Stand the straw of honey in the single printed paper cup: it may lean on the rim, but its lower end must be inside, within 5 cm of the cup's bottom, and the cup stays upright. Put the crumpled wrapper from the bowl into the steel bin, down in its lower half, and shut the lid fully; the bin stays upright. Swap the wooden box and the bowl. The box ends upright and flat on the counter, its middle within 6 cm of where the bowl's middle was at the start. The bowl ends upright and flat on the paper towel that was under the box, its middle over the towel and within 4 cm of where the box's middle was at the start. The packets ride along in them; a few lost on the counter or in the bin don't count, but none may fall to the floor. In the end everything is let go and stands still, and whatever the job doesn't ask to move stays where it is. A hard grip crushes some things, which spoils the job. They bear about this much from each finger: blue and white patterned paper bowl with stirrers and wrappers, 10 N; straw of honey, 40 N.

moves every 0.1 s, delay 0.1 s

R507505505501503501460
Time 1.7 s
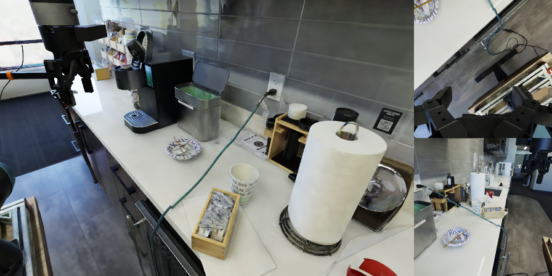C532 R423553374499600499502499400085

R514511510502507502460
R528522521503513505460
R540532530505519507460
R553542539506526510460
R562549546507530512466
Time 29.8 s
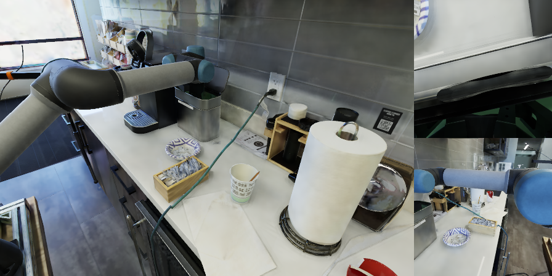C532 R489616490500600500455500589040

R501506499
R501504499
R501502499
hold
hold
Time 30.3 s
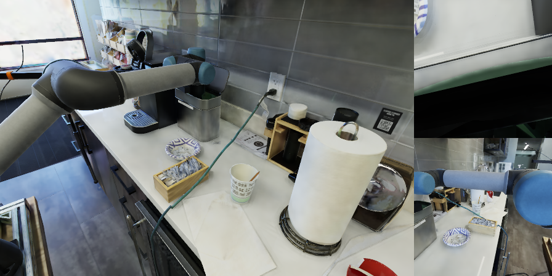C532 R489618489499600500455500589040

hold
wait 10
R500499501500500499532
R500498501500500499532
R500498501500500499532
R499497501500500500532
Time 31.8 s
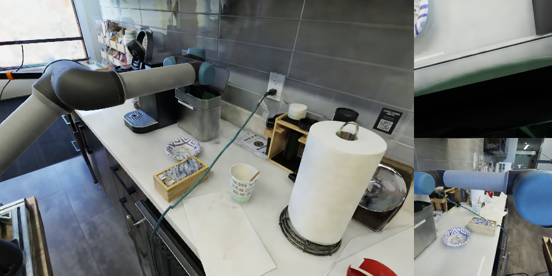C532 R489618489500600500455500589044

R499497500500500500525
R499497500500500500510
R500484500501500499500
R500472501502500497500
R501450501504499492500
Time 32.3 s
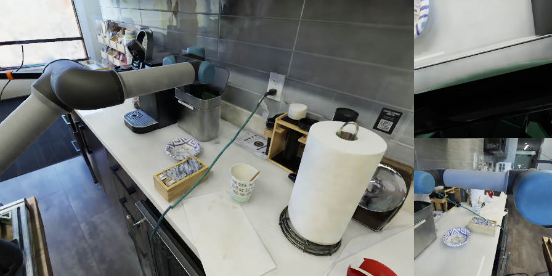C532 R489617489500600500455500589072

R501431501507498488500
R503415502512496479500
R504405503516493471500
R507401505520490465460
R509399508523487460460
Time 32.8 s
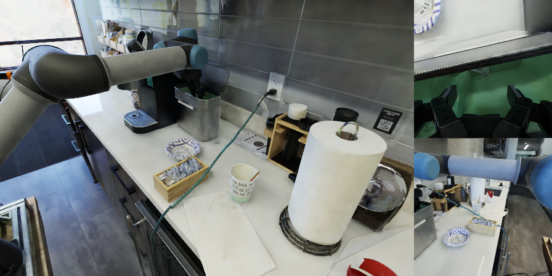C532 R490596490516598509452499588072

R516399513525486459460
R521400518526485459460
R529409525525486463465
R535418530523488467479
R542438535517491476490
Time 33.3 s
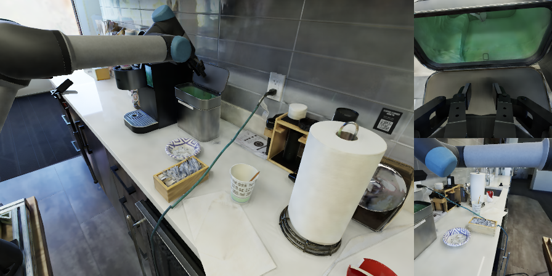C532 R496566495550578538440499580031

R547455538512494483492
R544479535506497492500
R540498531502498498500
R531515524498499503500
R524526518495500506500
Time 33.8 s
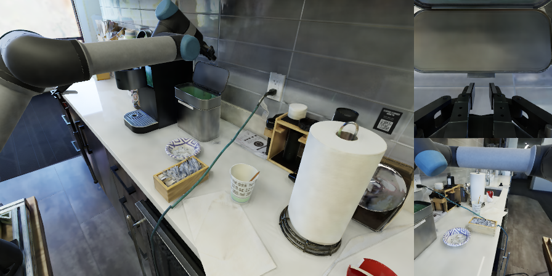C532 R508552506559563550435500576022

R516525512495500505500
R511521507496500504500
R507515503497500503500
R505511501
R503508500
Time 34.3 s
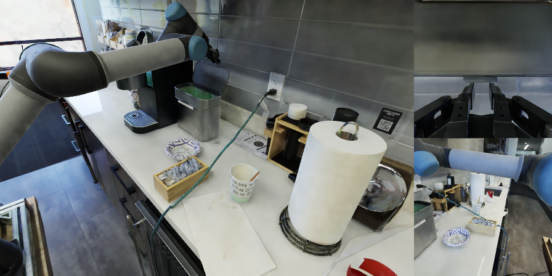C532 R512557510556567548435500576022

R503507500
R502506500
R502505500
R501503500
hold
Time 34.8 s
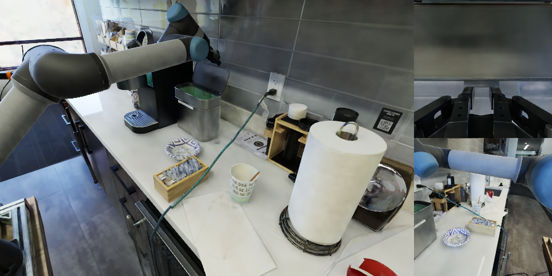C532 R513559510555569547435500576022

hold
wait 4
R492498494500500501500
R485497488498500502500
R478496482498500503500
R473495477497500503500
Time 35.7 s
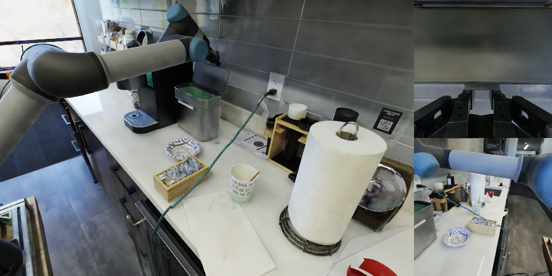C532 R512559508555569547435500576022

R469496475497500504500
R468497474497500504500
R467502474496500505500
R467507474495500506500
R467512475495500507500
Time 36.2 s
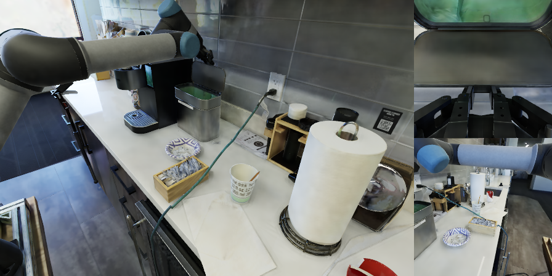C532 R504558501552573545435500576022

R468515475494500507500
R469517477495500507500
R471518478495500506500
R477514484496500504500
R484510489497500503500
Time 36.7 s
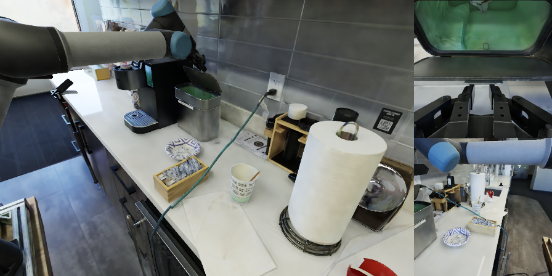C532 R495563494547578540435500576022

R490505494
R494502497
R496500498
R497499499
R497499499
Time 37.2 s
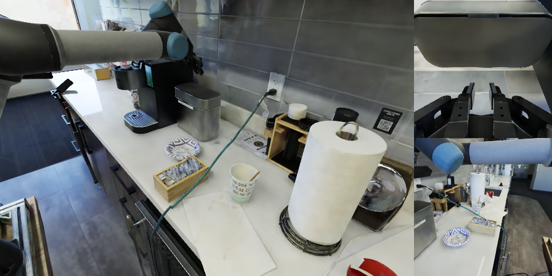C532 R492565492546580539435500576022

R498499500
hold
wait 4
R494503490497496497500
R488507481494492493500
R476514463488485487500
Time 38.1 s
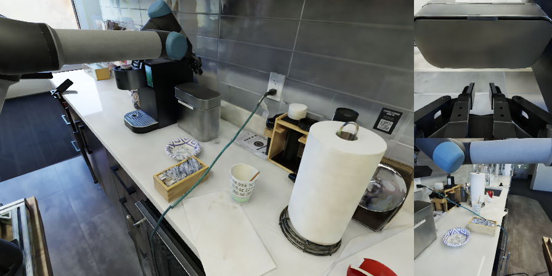C532 R491565491546580539434501575022

R465520448484480482500
R457527434479475477500
R452533425476471474500
R451541420474469472500
R452548418473467470500
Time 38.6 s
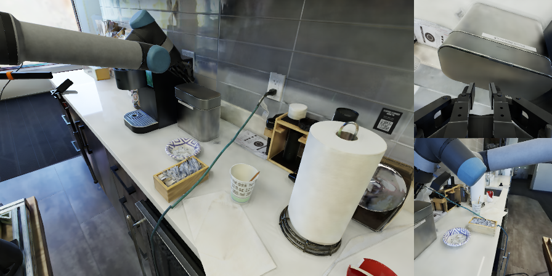C532 R482571476553577536423526558022

R456555419472467470500
R460561419472467470500
R463565420472467470500
R465567421472467470500
R466568422472467470500
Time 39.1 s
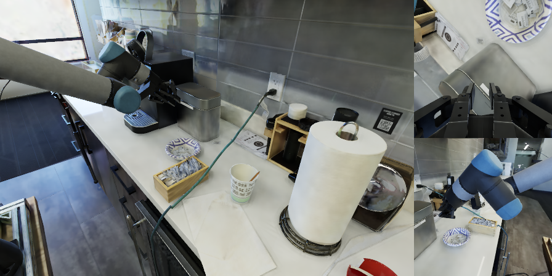C532 R469588452563569535423562517022

R466569423472467470500
R467571432477473475500
R468574440481479480500
R473567455488486487500
R478560467492492492500
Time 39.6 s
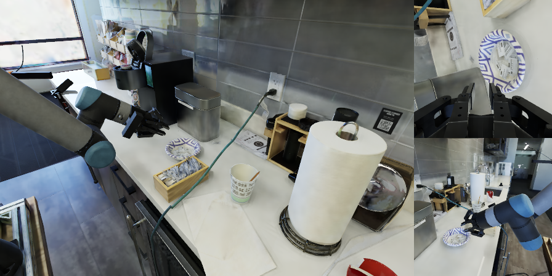C532 R459609431570559540445580478022

R485543479496496496500
R491528488498498498500
R495516493
R498509496
R499505498
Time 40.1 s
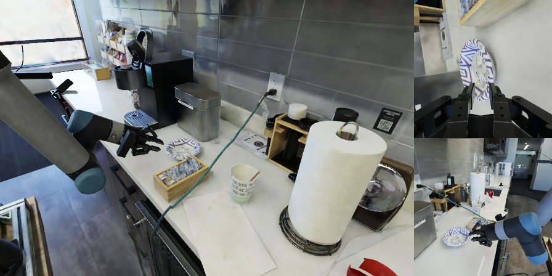C532 R455621424571557541450582472022

R500503499
R500502499
hold
hold
hold
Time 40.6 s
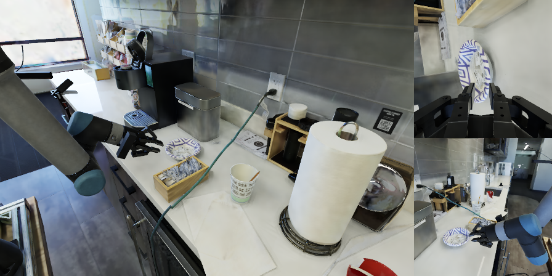C532 R455622424571557541450582471022

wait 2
R505509503
R510518505
R515523507
R518524509
R519522510
R520519511
R520516511
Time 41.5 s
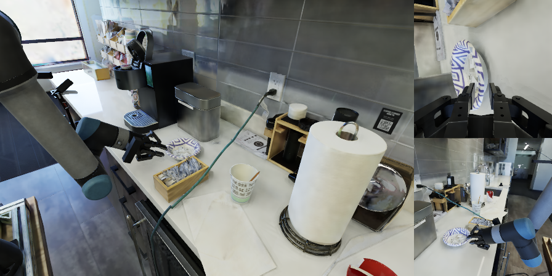C532 R458628426571558540450582471022

R520515511
R515511509
R510508506
R506506503500500500492
R503504502500500500492
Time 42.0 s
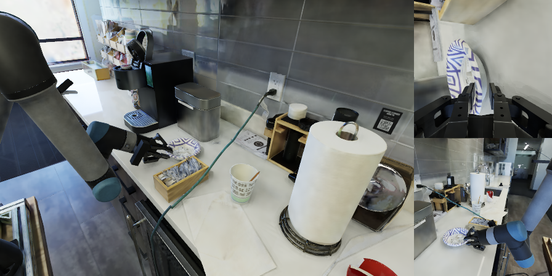C532 R463633428571558540450582471022

R503502502500500500492
R505501503
R506500504
R508499504
R507497504
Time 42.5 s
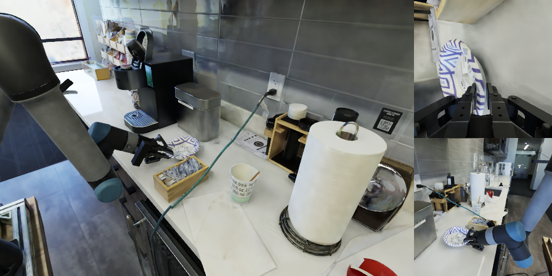C532 R464634429571558540450582471014

R507494504
R506490504
R505486503
R503478502
R502471502
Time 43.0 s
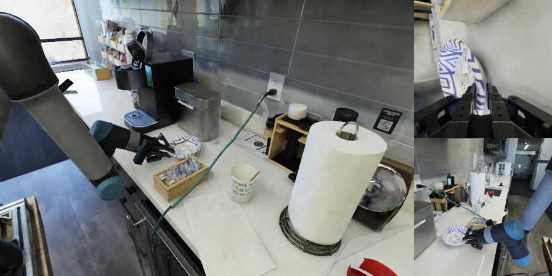C532 R465633429571558540450581471014

R501462501
R500455501
R500454500
R499454500
R499465500
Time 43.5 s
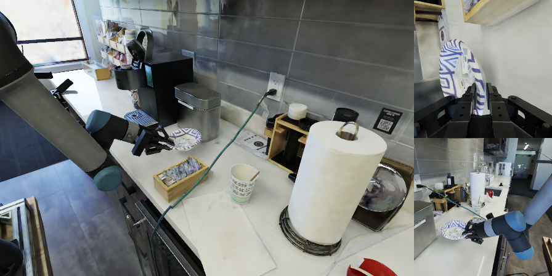C532 R465622429571558540450581471014

R500475500
R500485501
R501491501
R501494501
R501495501
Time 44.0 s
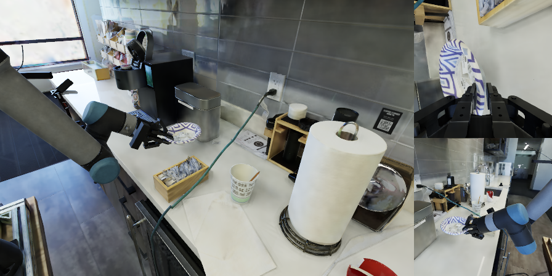C532 R465616429571558540450581471014

R501496501
R501497501
R501498501
hold
hold
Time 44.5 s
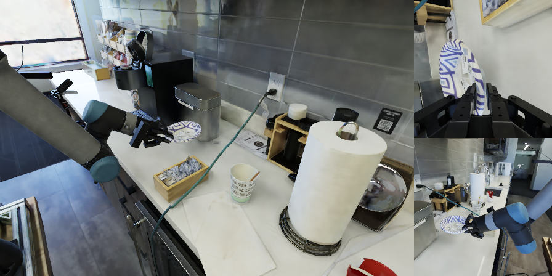C532 R465615429571558540450582471014

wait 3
R501498490
R503494480500501500500
R506489463500502500500
R508484449500503500500
R511483438500504500500
R512482431500504500500
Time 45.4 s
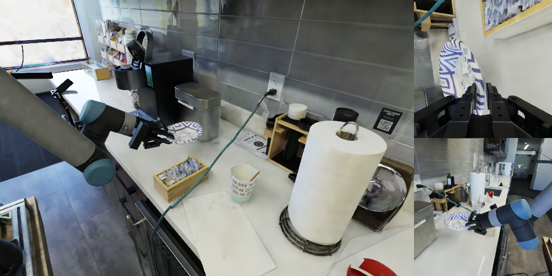C532 R467612422572557540450582472014

R515485425500505500500
R517488421500505500500
R520494418500505500500
R522499416500505500500
R524503414500505500500
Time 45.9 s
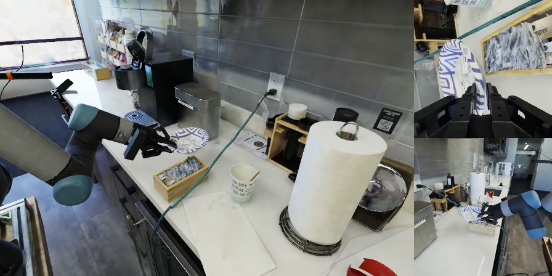C532 R473607400574557536449582475014

R525506413500505500500
R526507413500505500500
R526508413500505500500
R526508413500505500500
R526508413500505500500
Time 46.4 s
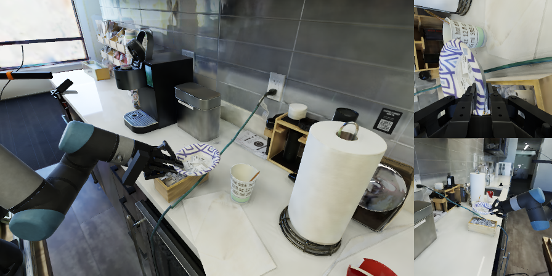C532 R481609375576557532448582477014

R526513416500505501500
R526518419500505501500
R524530432499504504500
R522541444498503507500
R520547458498502508500
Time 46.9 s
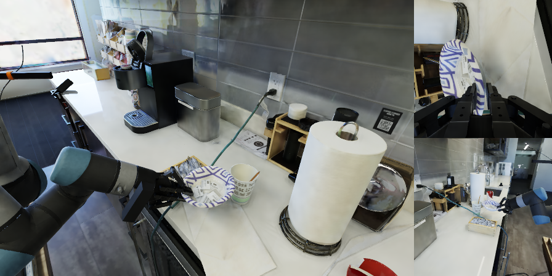C532 R490613351576558528446582479014

R517550469497501509500
R513545479498500507500
R509540486498500505500
R505534491499500503500
R503530494
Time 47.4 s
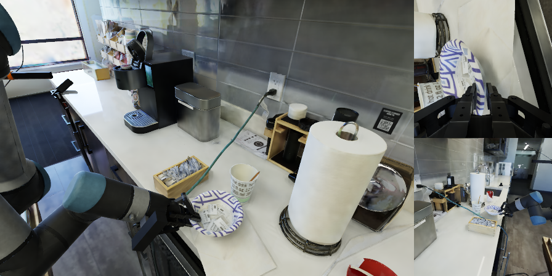C532 R494626342572564526440577478014

R502521496
R501514497
R501508498
R500504499
R500503499
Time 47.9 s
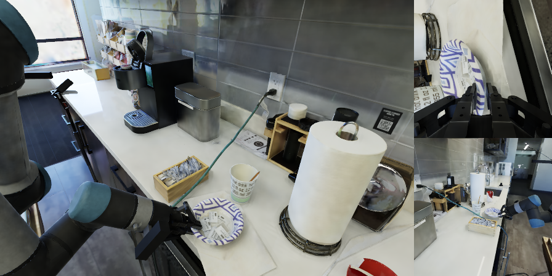C532 R495632341572565526439576478014

hold
hold
hold
hold
hold
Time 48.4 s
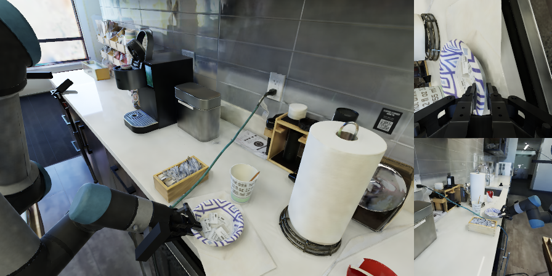C532 R495633340572565525439576478014

hold
R500499501500500500510
R500499501500500500510
R500498501500500500510
R500498501500500500509
R491490497
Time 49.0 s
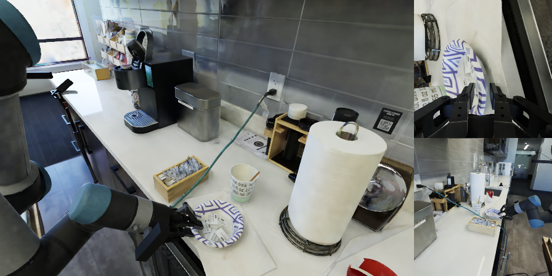C532 R495632340572565525439576478024

R482482494
R472473492
R466466491
R467460503502507506500
R471456515503515512500
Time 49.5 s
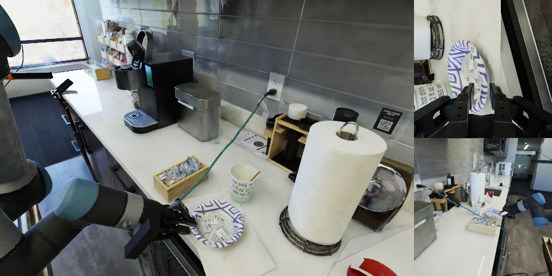C532 R490626339572565525439576478024

R476451533506525520500
R480446549507534527500
R482448563508539531500
R482451573508543533500
R481462582508544534500
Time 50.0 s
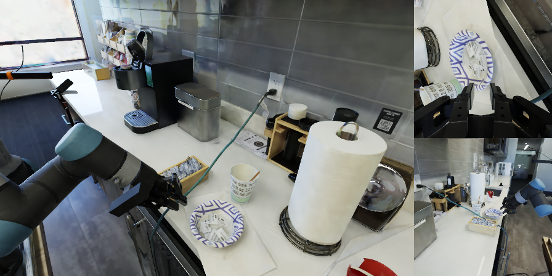C532 R483613349560579513421561501024

R480473588507545534500
R480483593507545535500
R480490596507545535500
R481495594507543534500
R481498591507541532500
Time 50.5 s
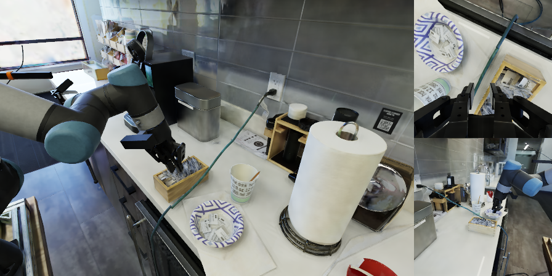C532 R478606375530595500415527544024

R484499576505534527500
R487500563504528522500
R491500543503519515500
R494501527502512509500
R497501515501506505500
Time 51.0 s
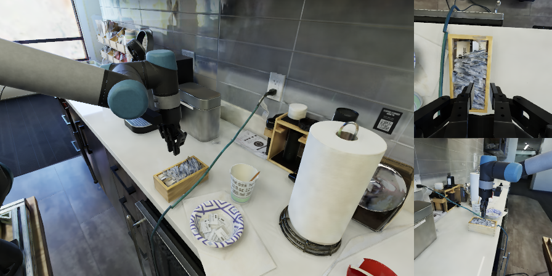C532 R473605396503600499431503572024

R499501507500503503500
R500500504
R500500502
hold
hold
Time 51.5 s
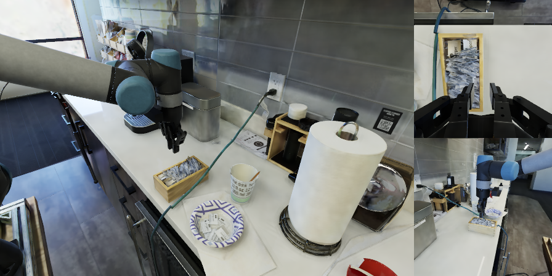C532 R473606399500600500434500575024

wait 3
R500513499
R501525499
R501540498
R501551497
R500551497
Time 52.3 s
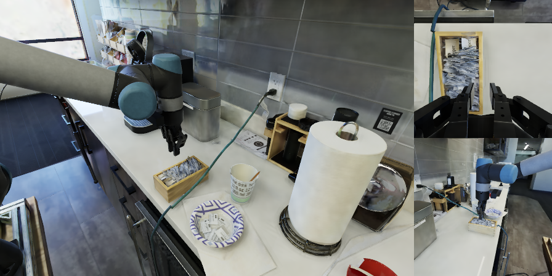C532 R473610399500600500433500575024

R500547497500499500500
R500541497
R499536497
R499527498
R499518498
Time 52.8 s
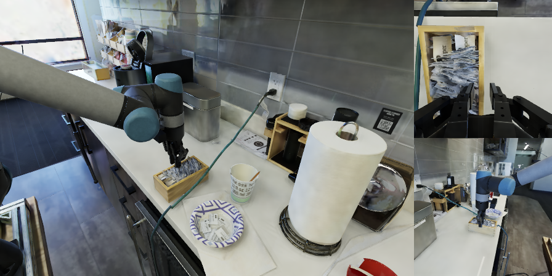C532 R474623399500600500433500574024

R499512498500500500476
R499508498500500500476
R499505498500500500476
R499504498500500500477
R498504497500500501491
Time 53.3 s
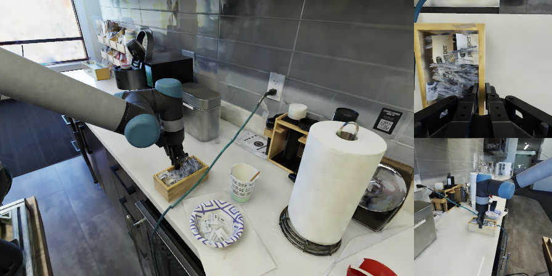C532 R474626399501600500433500574009

R498504497500500501491
R498504497500500501491
R498504497
R498504497
R498504498
R497493503
R496481508
R494474526
R494468543
R494472564
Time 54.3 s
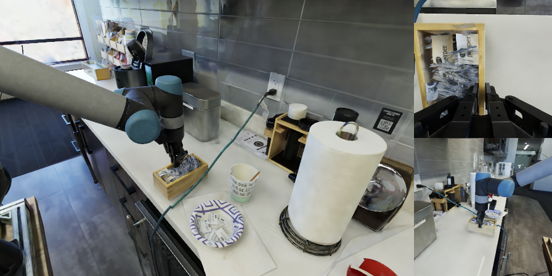C532 R473623401500600500433500574009

R494477580
R495485590
R496490596
R497501590
R497510583
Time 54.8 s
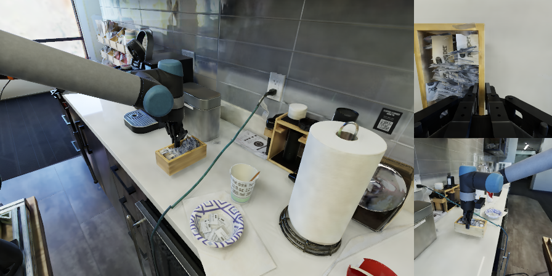C532 R472617424500600500433500574009

R497518564
R498523547
R498524530
R499524518
R500517510
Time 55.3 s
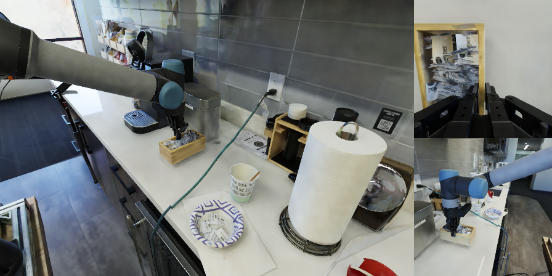C532 R470622443499600500433500574009

R501511505
R501506502
R500503501
hold
hold
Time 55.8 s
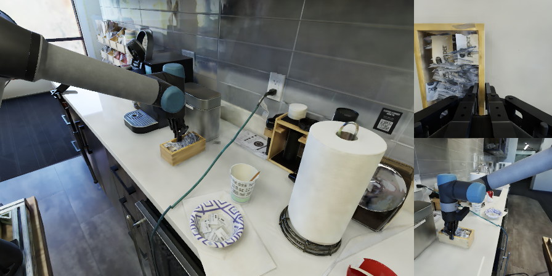C532 R471625445500600500433500574009

R500501500500501500514
R499501499500501500510
R500500499500500500510
R500499499500500500510
R500487499
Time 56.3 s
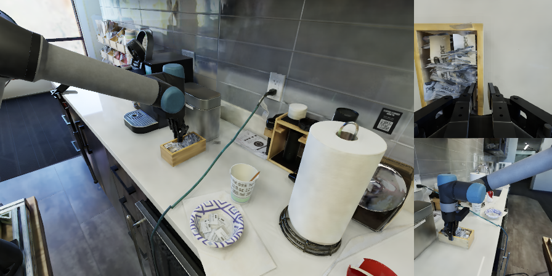C532 R471626445500600500433500574018

R500476499
R497455497
R494438494
R484425486500500500540
R475418478500500500540
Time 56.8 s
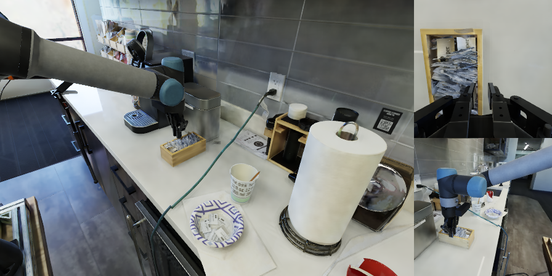C532 R470618444499600500433500574019

R469419472500500500540
R466423469500500499540
R469435471500500499540
R473447474500500500537
R482464481500500500526
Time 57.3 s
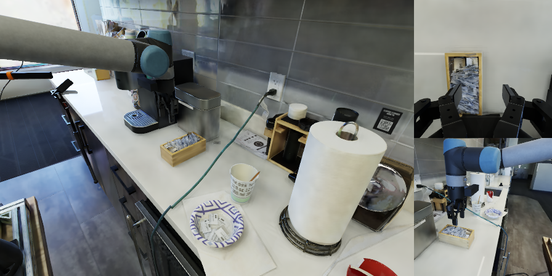C532 R461595437500600500433500574060

R489477487500500500524
R494487492500500500511
R497492496
R499495497
R500497498
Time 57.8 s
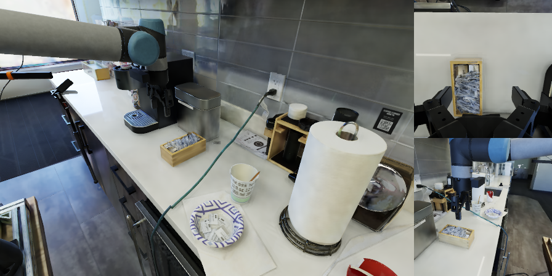C532 R458589433500600500433500574085

R500497498
R500498499
hold
hold
hold
